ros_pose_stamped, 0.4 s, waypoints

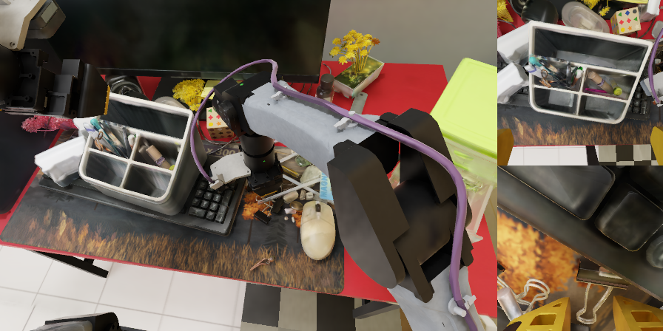R 341 61 12, -2 -1 -100, 89 46 -3, 25. L 279 298 302, 45 -1 -89, 0 -100 1, 93. Camera 56 -1 558, 50 15 -85, 15 -98 -8
right_pose: {position: {x: 0.3409, y: 0.0612, z: 0.0124}, orientation: {x: -0.517, y: -0.856, z: 0.012, w: 0.006}}
right_gripper: {position: 0.0251}
left_pose: {position: {x: 0.2792, y: 0.2981, z: 0.3021}, orientation: {x: 0.973, y: 0.000, z: 0.232, w: 0.004}}
left_gripper: {position: 0.0930}

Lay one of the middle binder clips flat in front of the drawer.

right_pose: {position: {x: 0.3422, y: 0.0587, z: 0.0072}, orientation: {x: -0.518, y: -0.856, z: 0.008, w: 0.005}}
right_gripper: {position: 0.0124}
left_pose: {position: {x: 0.2791, y: 0.2981, z: 0.3021}, orientation: {x: 0.973, y: 0.000, z: 0.232, w: 0.004}}
